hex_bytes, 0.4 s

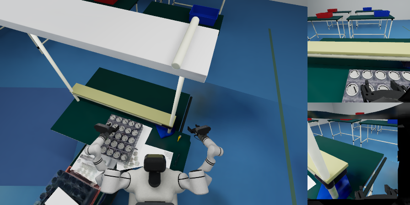R 332 1198 546, -23 59 77, 96 2 27, 62. L -310 1198 552, 20 59 78, 96 3 -27, 62. Camera 1387, 1 84 55, 100 -1 0

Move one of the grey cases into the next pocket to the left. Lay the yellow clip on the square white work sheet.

64E6D985F74F6CC8B341377789179E6E9782949000
